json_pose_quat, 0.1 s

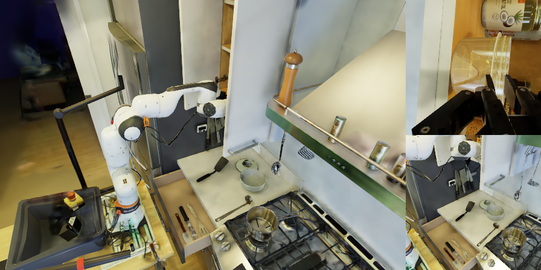R 757 -32 623, 92 27 -29, 28 9 96, 19. Camera -19 -980 1290, 36 72 -59, 89 -45 0
{"arm": {"position": [0.757, -0.032, 0.623], "rotation": [0.358, 0.480, 0.645, 0.474], "gripper": 0.019}}

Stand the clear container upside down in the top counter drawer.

{"arm": {"position": [0.756, -0.033, 0.621], "rotation": [0.357, 0.481, 0.646, 0.473], "gripper": 0.000}}
